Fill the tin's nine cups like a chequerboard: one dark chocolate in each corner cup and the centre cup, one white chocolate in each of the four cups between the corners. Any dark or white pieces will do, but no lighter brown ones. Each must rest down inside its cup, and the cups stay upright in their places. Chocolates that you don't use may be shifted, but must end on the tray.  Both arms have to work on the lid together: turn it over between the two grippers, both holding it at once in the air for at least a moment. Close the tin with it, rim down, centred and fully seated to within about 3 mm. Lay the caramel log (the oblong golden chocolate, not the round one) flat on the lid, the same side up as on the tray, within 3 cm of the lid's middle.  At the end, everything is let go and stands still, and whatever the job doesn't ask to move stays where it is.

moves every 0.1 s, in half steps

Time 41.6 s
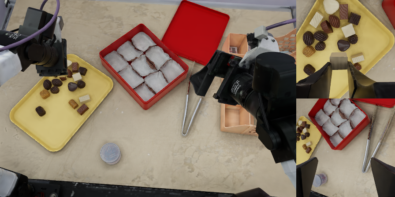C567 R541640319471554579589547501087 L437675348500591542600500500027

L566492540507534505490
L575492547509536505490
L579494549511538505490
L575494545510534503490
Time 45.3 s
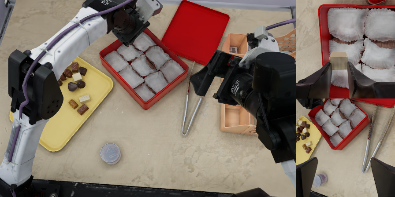C567 R541640319471554579589547501087 L488681382526587543564518426027

L496498504
L498498504
L498498502
L496498502
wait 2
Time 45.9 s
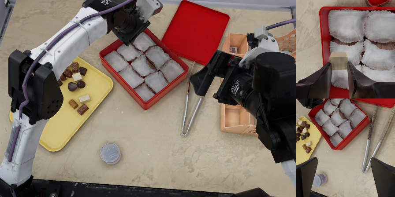C567 R541640319471554579589547501087 L488680382526586544564518426027

L496502498
L496502498
L496500498
L496496500
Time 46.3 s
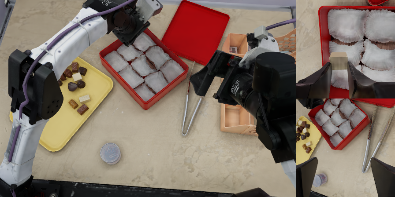C567 R541640319471554579589547501087 L488681382526586543564518426027

L496496500
L496496500
L498496500
L498496500
L500494500
L500494500
L498522498494500503490
L496546496491500507490
L496554496491500507490
L497568492487500509490
L495578492485500509490
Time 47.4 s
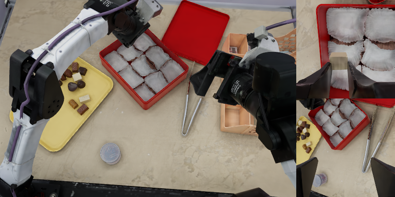C567 R541640319471554579589547501087 L488684382525587542564518425027

L495584492485500509490
L493576493487500509490
L495562492489500507490
L497550494491500507490
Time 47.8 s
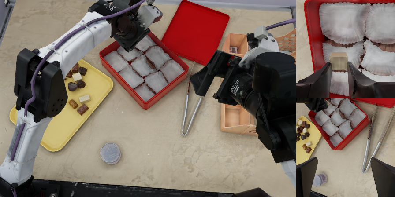C567 R541640319471554579589547501087 L487689381523589539564517425027

L497554492491500507490
L495558492489500507490
L493558493489500507490
L495558492489500507490
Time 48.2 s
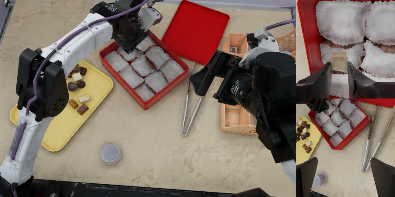C567 R541640319471554579589547501087 L487692381522590538564516424027

L497554492491500507490
L497546492491500507490
L497538494492500505490
L495536494492500505490
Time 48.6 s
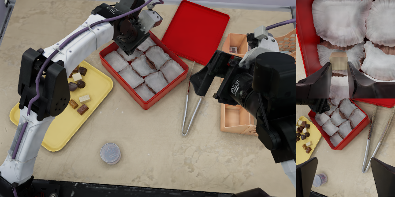C567 R541640319471554579589547501087 L487694380521591536563516424027

L496534496492500505490
L497534494492500505490
L497530494494500505490
L500516496
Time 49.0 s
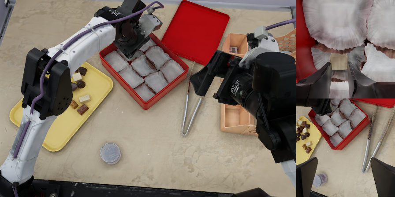C567 R541640319471554579589547501087 L486699380519592534563515424027

hold
hold
hold
hold
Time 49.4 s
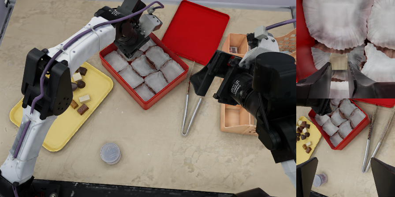C567 R541640319471554579589547501087 L486699380519592534563515424027

hold
hold
L500498502500500500514
L500498502500500500506
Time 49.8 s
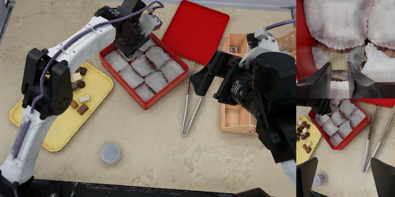C567 R541640319471554579589547501087 L486698380519592534563515424032

L500500500500500500505
hold
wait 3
L500468500506500495500
L502436502511500491500
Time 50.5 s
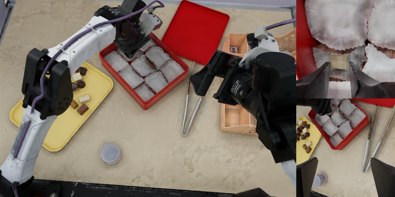C567 R541640319471554579589547501087 L486699380519592534563515424033

L503394506519500486500
L507344511526500481500
L512350517528500481500
L496346504530502479500
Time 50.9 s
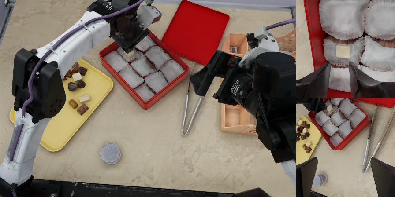C567 R541640319471554579589547501087 L486686380523589540564517425033

L475358488528502481500
L451396466523502486514
L440414461521502488514
L437432468521504488511
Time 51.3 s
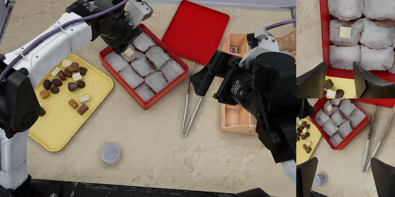C567 R541640319471554579589547501087 L479674373525586545565519427046

L437452470519504490500
L439466468517506490500
L442472463515508491500
L442470461515508491500
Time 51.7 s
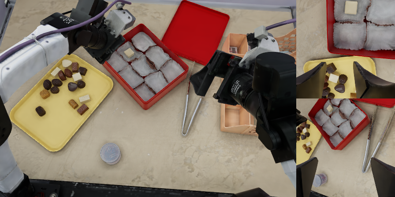C567 R541640319471554579589547501087 L467674365525585547566521428047

L442466461517510490500
L442468461517510490500
L442472457515510493500
L440476457515510493500
